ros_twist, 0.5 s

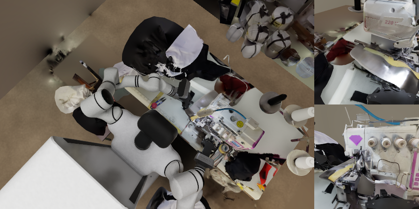R 273 -248 86, 91 23 -35, 25 -97 1, 0. L 354 -31 92, 32 -61 -72, -89 -46 0, 0. Camera 3 -71 1375, 16 14 -98, 66 -75 0

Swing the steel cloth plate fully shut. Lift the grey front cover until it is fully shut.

right_twist: {linear: {x: 0.029, y: 0.000, z: 0.001}, angular: {x: 0.00, y: 0.00, z: 0.00}}
right_gripper: {position: 0.000}
left_twist: {linear: {x: -0.027, y: -0.035, z: 0.001}, angular: {x: -0.04, y: -0.02, z: -0.21}}
left_gripper: {position: 0.000}
